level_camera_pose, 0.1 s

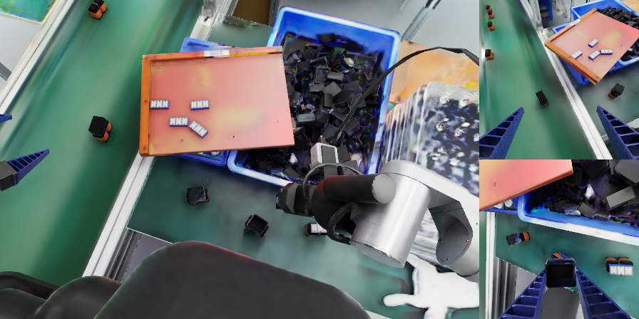R 101 664 133, -33 90 29, 93 36 -7, 42. L -381 530 225, 51 60 62, 77 0 -64, 103. Camera 835, 0 95 32, 100 0 0
R525666283467590529593536493042 L405633306551560562577500436103

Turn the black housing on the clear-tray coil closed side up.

R516658288455584532586550490029
